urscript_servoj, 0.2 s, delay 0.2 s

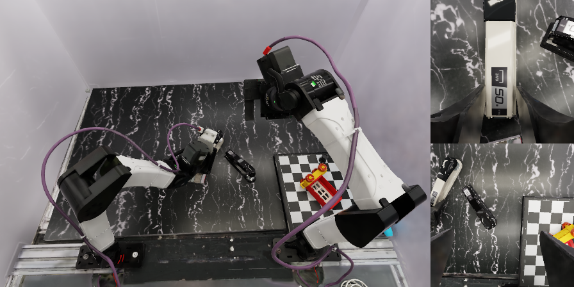R joints 28 84 101 -69 17 21, 309 -184 312, 66 1 -75, 2 -100 1, 92. L joints -49 106 48 20 -18 -12, 326 2 33, 73 -35 -58, -45 -89 -3, 34. Camera -129 -37 835, 55 0 -84, -3 -100 -2
servoj([0.4887, 1.4641, 1.7669, -1.2111, 0.2940, 0.3612]) # right
rq_move(2) # right
servoj([-0.8525, 1.8552, 0.8434, 0.3509, -0.3228, -0.2071]) # left
rq_move(160) # left

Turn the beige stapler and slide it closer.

servoj([-0.6156, 1.8416, 0.9501, 0.3333, 0.1563, 0.0960]) # left
rq_move(255) # left
